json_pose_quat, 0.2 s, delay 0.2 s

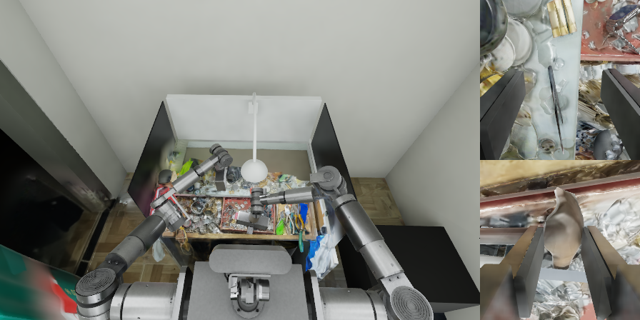R 425 -22 -36, 20 7 -98, 17 98 11, 20. L 603 120 74, 3 -7 -100, -100 0 -3, 41. Camera -96 13 1143, 63 2 -77, 3 -100 0
{"right": {"position": [0.425, -0.022, -0.036], "rotation": [0.097, 0.091, 0.990, 0.045], "gripper": 0.020}, "left": {"position": [0.603, 0.120, 0.074], "rotation": [0.013, 0.706, -0.707, 0.036], "gripper": 0.041}}

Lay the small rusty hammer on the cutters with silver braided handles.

{"right": {"position": [0.429, -0.092, 0.001], "rotation": [0.102, 0.091, 0.991, 0.015], "gripper": 0.000}, "left": {"position": [0.604, 0.123, 0.073], "rotation": [0.013, 0.707, -0.706, 0.034], "gripper": 0.040}}
